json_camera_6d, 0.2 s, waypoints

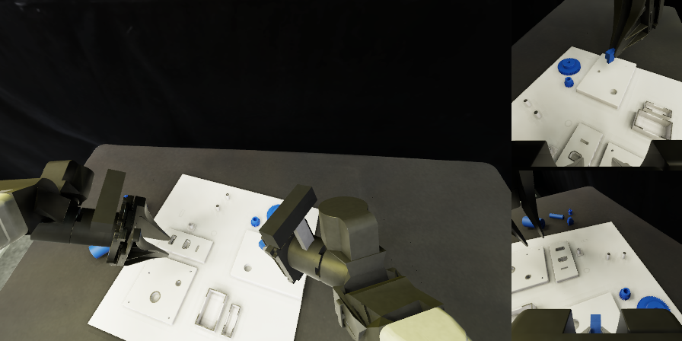R 27 148 484, -66 -10 75, 62 -62 47, 10. L -180 147 497, 86 23 45, 14 75 -65, 31. Camera 569, -3 -63 -78
{"right": {"position": [0.027, 0.148, 0.484], "rotation": [-0.420, -0.776, -0.472, 0.623, -0.624, 0.472], "gripper": 0.010}, "left": {"position": [-0.180, 0.147, 0.497], "rotation": [0.489, -0.620, -0.614, 0.137, 0.750, -0.647], "gripper": 0.031}}

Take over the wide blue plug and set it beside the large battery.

{"right": {"position": [0.018, 0.150, 0.478], "rotation": [-0.460, -0.727, -0.510, 0.500, -0.686, 0.529], "gripper": 0.000}, "left": {"position": [-0.147, 0.144, 0.491], "rotation": [0.534, -0.541, -0.650, 0.025, 0.778, -0.627], "gripper": 0.031}}
